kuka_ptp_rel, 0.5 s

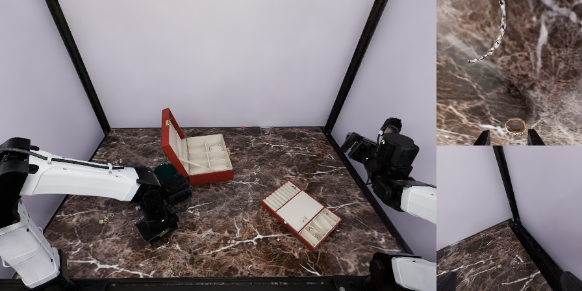R joints 0 59 26 23 15 18, 354 -463 223, 93 -31 -18, -35 -90 -25, 96. L joints -58 96 55 -50 -1 -99, 144 173 26, -2 1 -100, 65 -76 -2, 35. Camera -166 5 652, 76 0 -65, -1 -100 0

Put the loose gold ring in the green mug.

L: PTP_REL {A1 0.02, A2 1.06, A3 -1.03, A4 2.08, A5 0.00, A6 0.02}
L: GRIP(35.1)
